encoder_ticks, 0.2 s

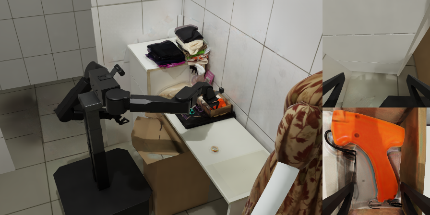R joints -87 28 93 -62 -94 -39 63, 761 -236 59, 35 -3 -94, -9 -100 0, 73. L joints -41 -7 4 110 -1 2 -11, 317 264 -204, 85 8 -52, 0 -99 -15, 100. Torso joints 153. Base. Camera -338 -1623 1239, 38 73 -56, 89 -46 0
1057,2369,3110,1341,973,1604,2761,73,1580,1970,2089,3303,2042,2072,1919,100,153,0,0,2048

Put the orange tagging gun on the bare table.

1061,2366,3109,1345,973,1604,2761,74,1580,1970,2089,3303,2042,2072,1919,100,153,0,0,2048
